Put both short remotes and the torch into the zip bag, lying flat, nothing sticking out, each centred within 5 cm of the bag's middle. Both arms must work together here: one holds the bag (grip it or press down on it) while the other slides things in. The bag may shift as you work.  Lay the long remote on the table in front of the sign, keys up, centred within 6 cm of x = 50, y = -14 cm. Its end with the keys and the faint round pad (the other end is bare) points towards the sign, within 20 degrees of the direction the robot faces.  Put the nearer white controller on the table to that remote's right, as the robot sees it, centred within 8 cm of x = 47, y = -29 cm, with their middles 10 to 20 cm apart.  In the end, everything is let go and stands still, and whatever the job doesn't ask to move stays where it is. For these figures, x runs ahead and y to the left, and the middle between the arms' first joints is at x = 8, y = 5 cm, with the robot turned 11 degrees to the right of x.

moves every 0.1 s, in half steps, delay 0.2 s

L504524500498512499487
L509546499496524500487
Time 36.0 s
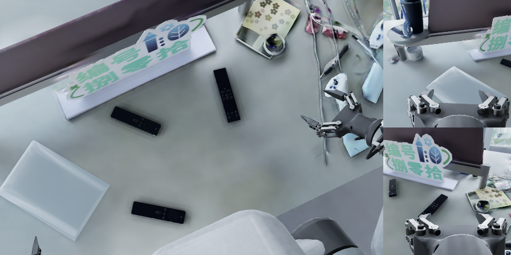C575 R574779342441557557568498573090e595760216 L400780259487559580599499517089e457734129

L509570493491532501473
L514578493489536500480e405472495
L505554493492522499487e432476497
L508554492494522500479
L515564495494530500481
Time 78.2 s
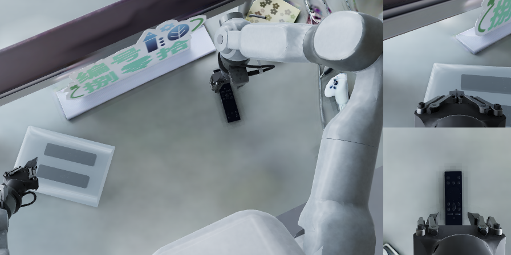C575 R526823366500600497403500476059e571674333 L393824316513570570598500482000e403754181

R503526493
R500524500
R501518498500500500460
R499508497500500500460
R498500499500500500460
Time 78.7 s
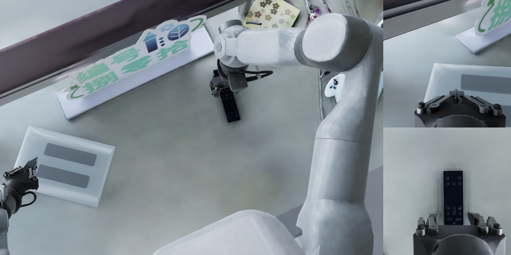C575 R527830365501600496403500476049e568677334 L393824316513570570598500482000e403754181

R498500499500500500463
R498500499500500500463
R498500499500500500463
R498472499
R498444499
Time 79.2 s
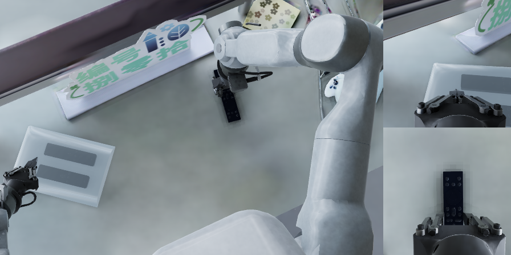C575 R527830365501600496403500476038e568676334 L393824316513570570598500482000e403754181

R496454505
R500482506
R503498497
R503500497
hold
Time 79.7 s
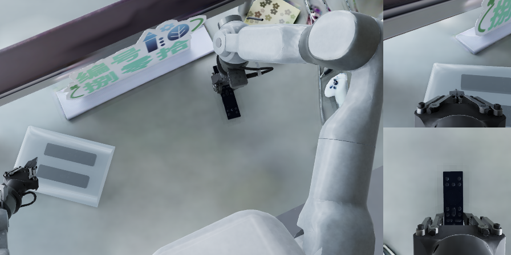C575 R526823365501600496403500476038e570673333 L393824316513570570598500482000e403754181

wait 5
R492500494500514500490
R484500491500528500490
R477500488500534500490
R473500487500536500490
R472500484500536500490
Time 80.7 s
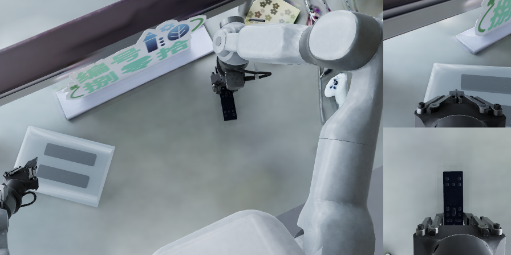C575 R524822364500600496400500493038e570673333 L393824316513570570598500482000e403754181

R472500484500536500490
R472500484499536502490
R473502482499536502490
R475502483500536500490
R475502483500536500490
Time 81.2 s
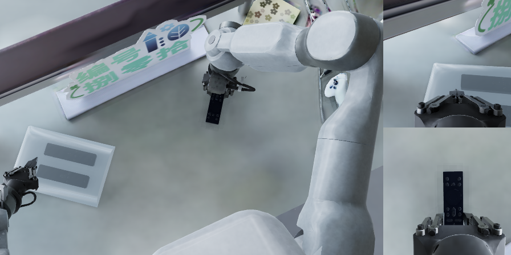C575 R518822361499600497404499528038e569674333 L393824316513570570598500482000e403754181

R475500483500536500490
R475502483498536499490
R473502482497536501490
R472502484499536502490
R472500484500536500490
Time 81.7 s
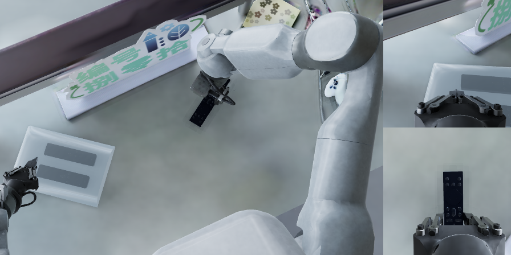C575 R513822357498600497419500559038e569676334 L393824316513570570598500482000e403754181

R475502483500536500490
R472502484499536502490
R473502482499536502490
R474500485500538500490
R473500482499538502490
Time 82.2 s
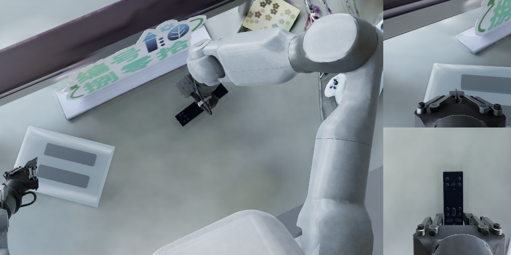C575 R507822354497600499444499583038e569679334 L393824316513570570598500482000e403754181

R473502482499536502490
R477502484499536502490e479498504
R475502483499536502490e470492505
R479498489502536496490
R473498487501536498490
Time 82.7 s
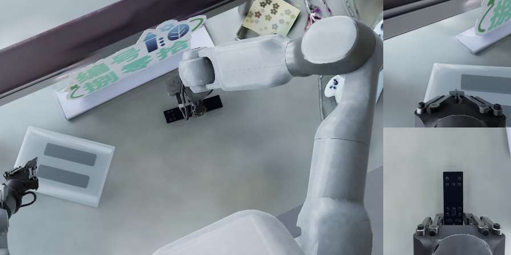C575 R501822350496600500477499597038e567681335 L393824316513570570598500482000e403754181

R470500483500534500490
R475500487501534498490
R476500490501534498490
R477500488501534498490
R476500490500536500490e465488501
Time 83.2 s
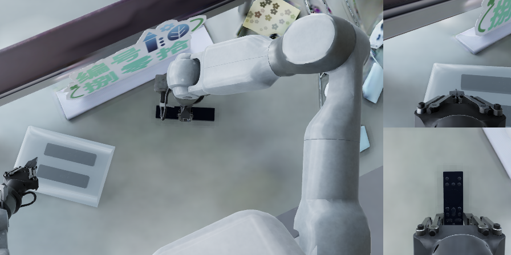C575 R495822347496600500512500599038e559678335 L393824316513570570598500482000e403754181

R475500487500536500490
R477500493503534499490
R473500487502536501490e456486497
R473504482500536500490e444478494
R479502489502532496490
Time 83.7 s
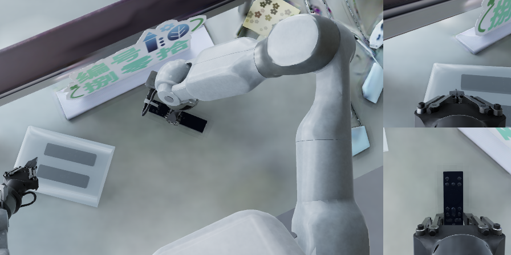C575 R489822344496600501546501589038e552677335 L393824316513570570598500482000e403754181

R475502492501534498490
R476514490500532500490e470510498
R478524486500530500490e474522500
R489534491501516498490
R492540492
